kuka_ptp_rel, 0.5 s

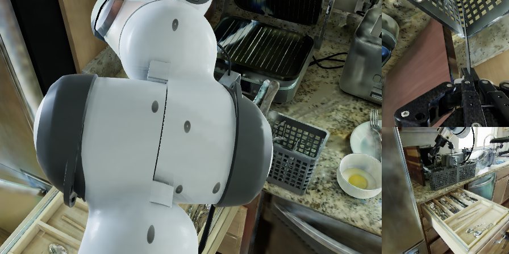R joints -21 20 36 -108 19 160 -35, 739 181 233, 49 39 -78, -49 86 12, 4. Camera -69 -119 871, 65 18 -74, 26 -97 0

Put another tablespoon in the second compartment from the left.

PTP_REL {A1 -11.48, A2 -8.96, A3 10.26, A4 2.57, A5 18.25, A6 -10.71, A7 -20.20}
GRIP(0.0)
